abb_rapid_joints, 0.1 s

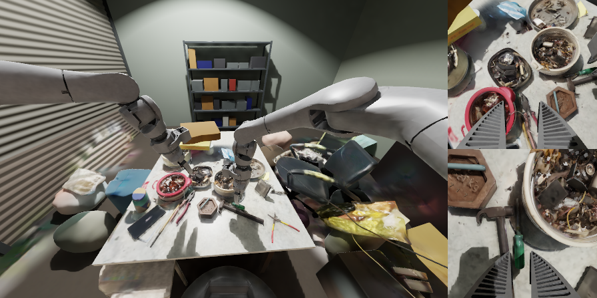R joints 52 -12 -127 -81 107 -59 2, 482 -52 61, 0 0 -100, 87 -49 0, 31. L joints -77 64 126 -118 -115 59 22, 524 213 248, 36 -12 -93, -62 -77 -14, 57. Base. Camera 47 26 665, 84 0 -54, 0 -100 0
T_ROB_R: MoveAbsJ [52.1,-11.9,-126.7,-81.0,107.4,-59.2,1.9], vmax, fine, tool0;
T_ROB_R: g_MoveTo 30.7;
T_ROB_L: MoveAbsJ [-77.1,63.7,126.2,-118.4,-115.3,59.5,21.9], vmax, fine, tool0;
T_ROB_L: g_MoveTo 57.2;
Set_base [0.0,0.0,0.0];

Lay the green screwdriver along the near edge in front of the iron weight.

T_ROB_R: MoveAbsJ [51.9,-11.7,-126.7,-80.8,108.0,-59.1,1.2], vmax, fine, tool0;
T_ROB_R: g_MoveTo 30.8;
T_ROB_L: g_MoveTo 58.1;
Set_base [-0.2,0.0,0.0];
